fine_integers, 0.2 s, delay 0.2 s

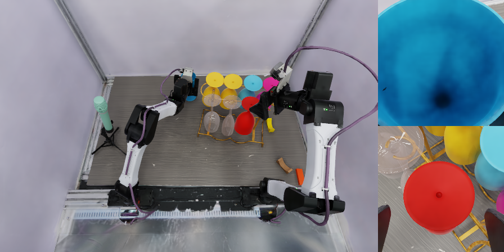R 268 -234 376, 62 62 -47, 69 -73 -5, 87. L 589 32 109, 93 -24 -27, -25 -97 -1, 77. Camera -162 11 973, 49 2 -87, -1 -100 -3
26785,-23439,37592,-22257,-8468,-13066,8662,58909,3235,10863,23693,-3077,18030,7674

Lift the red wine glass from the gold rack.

28182,-22680,36119,-22304,-8352,-13305,8696,58460,3407,9647,24020,-3249,17674,8700
